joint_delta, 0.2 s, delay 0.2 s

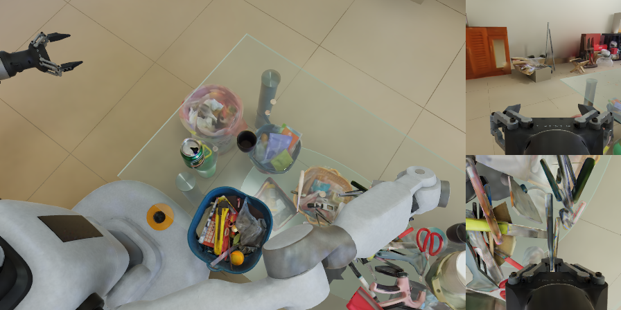R joints -147 -60 43 28 31 31 -45, 670 -596 21, 19 -31 -93, 90 43 4, 7. L joints 87 -59 -84 -111 -26 34 62, 421 446 165, 89 -37 -27, -39 -92 0, 102. Camera 260 -276 1001, 22 18 -96, 63 -78 0

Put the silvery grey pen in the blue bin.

R507498501495503505488493
